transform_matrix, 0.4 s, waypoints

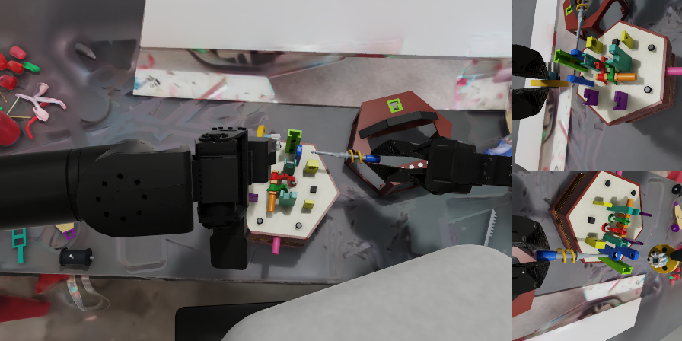R 400 -172 187, 37 60 -71, 92 -16 35, 13. L 410 39 259, 47 -20 -86, 14 98 -15, 9. Camera 151 56 914, 31 -2 -95, -5 -100 0
right matrix: -0.093 0.923 0.373 0.400 0.786 -0.162 0.596 -0.172 0.611 0.349 -0.711 0.187; gripper: 0.013
left matrix: -0.870 0.145 0.472 0.410 0.052 0.978 -0.204 0.039 -0.491 -0.153 -0.858 0.259; gripper: 0.009

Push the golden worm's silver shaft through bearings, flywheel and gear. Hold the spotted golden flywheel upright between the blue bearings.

right matrix: -0.095 0.923 0.374 0.400 0.786 -0.161 0.597 -0.172 0.611 0.350 -0.710 0.187; gripper: 0.000
left matrix: -0.859 0.162 0.486 0.413 0.117 0.986 -0.121 0.011 -0.499 -0.047 -0.865 0.248; gripper: 0.000
